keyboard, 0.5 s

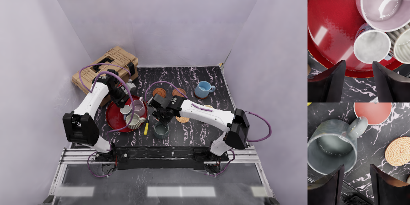R 52 721 309, -19 94 28, 64 -10 76, 42. L -230 715 421, 26 95 18, 63 -3 -78, 42. Camera 852, -2 86 51, 100 3 0

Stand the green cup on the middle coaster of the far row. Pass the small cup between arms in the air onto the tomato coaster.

R> a1 f31 q2 j1 L> d2 f17 w12
